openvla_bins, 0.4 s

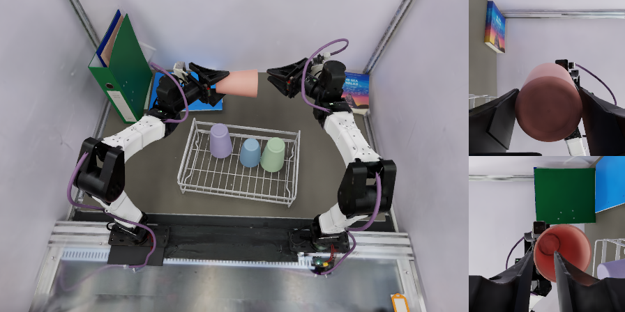R 116 -254 845, -69 -58 44, 11 51 86, 25. L -32 -238 875, 72 -59 36, 2 -50 -87, 70. Camera 970, 0 -47 -88

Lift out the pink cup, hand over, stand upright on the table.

127 128 128 129 128 128 74 128 128 129 128 129 128 87
